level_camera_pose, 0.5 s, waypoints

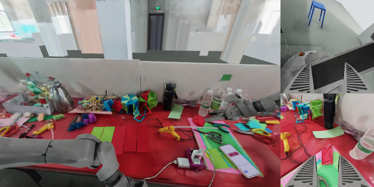R 449 504 571, -50 71 50, 71 0 71, 70. L 33 610 67, 51 69 -51, -32 -39 -86, 100. Base. Camera 612, 0 49 87, 100 1 0
R612626393450571550571500571070 L508652267551569449468461414100 B500500500

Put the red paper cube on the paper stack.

done
